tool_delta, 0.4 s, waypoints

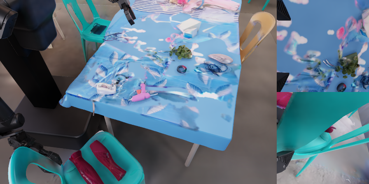R -460 1042 359, 76 54 -37, -64 55 -53, 51. L -38 675 1148, 43 87 -24, -5 -24 -97, 108. Camera 817, -2 76 64, 100 2 0

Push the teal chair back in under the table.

R495473521500501500491 L500500500
